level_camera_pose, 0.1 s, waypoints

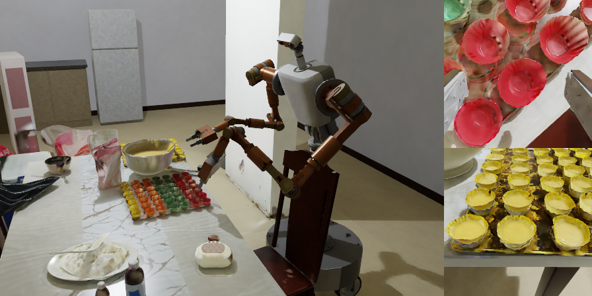R -187 772 2211, -88 36 -31, -34 -2 94, 84. L -87 769 1634, -40 90 16, 37 0 93, 52. Camera 857, 0 34 94, 100 0 0
R453693803412536469466498594084 L478692659460590516537500593052

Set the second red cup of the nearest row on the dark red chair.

L478700660460590516538501593049
